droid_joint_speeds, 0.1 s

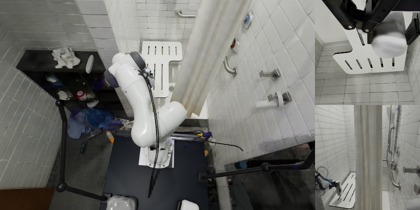R joints 40 74 -18 -95 -136 127 4, 687 143 311, 95 -16 -27, 17 99 0, 53. Camera -223 -5 1390, 46 3 -89, 6 -100 0

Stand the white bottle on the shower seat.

[-0.27, 0.58, 0.05, 0.93, 0.11, 0.23, -0.23, 0.83]
